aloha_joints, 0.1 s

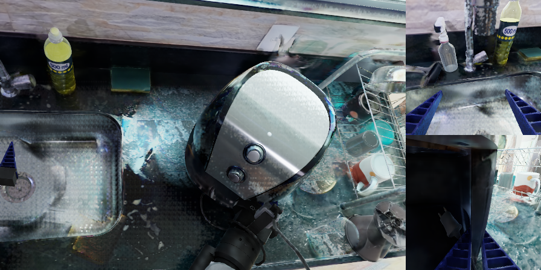R joints 5 -53 46 -121 59 92 19, 315 -440 63, 74 -67 -8, -67 -74 2, 15. L joints 12 11 -1 -133 16 39 94, 438 214 103, 95 -15 -28, -16 -99 1, 103. Camera 146 -19 866, 36 -28 -89, -11 -96 26
[0.213, 0.199, -0.015, -2.317, 0.285, 0.681, 1.641, 1.00, 0.085, -0.923, 0.798, -2.112, 1.022, 1.609, 0.339, 0.15]

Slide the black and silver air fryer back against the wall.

[0.213, 0.199, -0.015, -2.317, 0.285, 0.681, 1.641, 1.00, 0.070, -0.863, 0.764, -2.111, 1.046, 1.570, 0.285, 0.00]
